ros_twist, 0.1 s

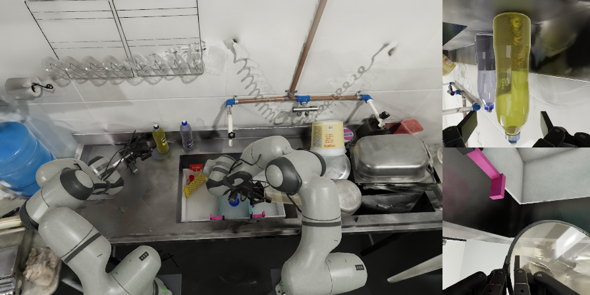R 378 -237 51, -35 -86 -38, 93 -35 -6, 8. L 699 338 140, 64 -76 0, 76 64 -1, 86. Camera -122 16 1250, 56 -3 -83, -5 -100 0

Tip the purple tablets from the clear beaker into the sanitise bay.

right_twist: {linear: {x: -0.022, y: 0.008, z: 0.092}, angular: {x: 0.76, y: -0.38, z: 0.00}}
right_gripper: {position: 0.000}
left_twist: {linear: {x: 0.000, y: 0.000, z: 0.000}, angular: {x: 0.00, y: 0.00, z: 0.00}}
left_gripper: {position: 0.086}
